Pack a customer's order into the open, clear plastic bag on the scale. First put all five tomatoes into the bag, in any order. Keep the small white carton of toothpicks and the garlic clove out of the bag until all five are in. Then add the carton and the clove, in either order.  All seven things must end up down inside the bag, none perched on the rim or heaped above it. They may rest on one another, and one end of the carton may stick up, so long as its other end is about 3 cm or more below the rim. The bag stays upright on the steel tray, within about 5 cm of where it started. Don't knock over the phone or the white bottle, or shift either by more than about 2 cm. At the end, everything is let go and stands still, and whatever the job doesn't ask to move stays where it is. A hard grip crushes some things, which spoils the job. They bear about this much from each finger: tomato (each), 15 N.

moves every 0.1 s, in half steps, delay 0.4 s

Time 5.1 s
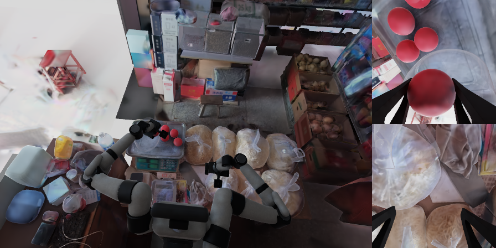C556 R552786352496600501401496510089e607730285 L459770415514595528458531415053e407714321

L467528520508486498500
L486522508
L501508503
L506500501
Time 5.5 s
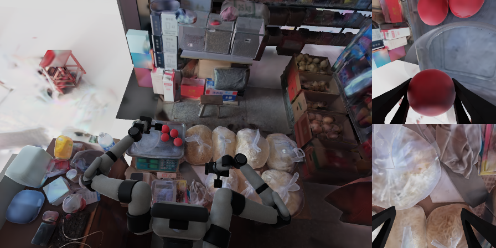C556 R552786352496600501401496510089e607730285 L446770426506587549489549414053e407717320

L505498503
L505498503
L505498503
hold
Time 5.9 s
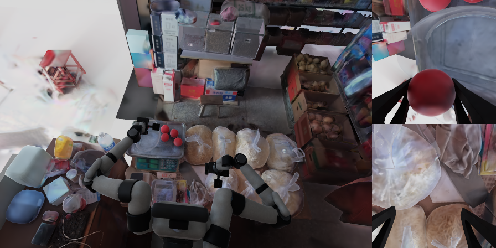C556 R552786352496600501401496510089e607730285 L442775427504587550494550414053e407720320

hold
hold
hold
L503524515
L507548532
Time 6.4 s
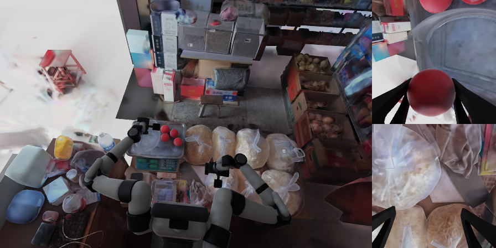C556 R552786352496600501401496510089e607730285 L443774427504586550493550414053e407721321

L512572539
L519582543
L517580538
L516568532
L514548524
L512534519
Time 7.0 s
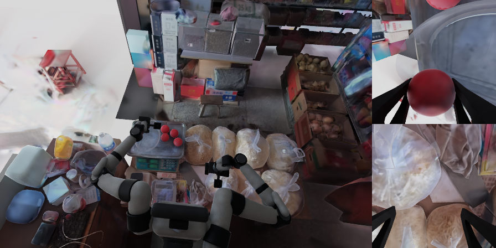C556 R552786352496600501401496510089e607730285 L443783435503586552493552415053e412726325

L507518508501502498514
L508506502501502498514
L501504498500502500508
L502504497
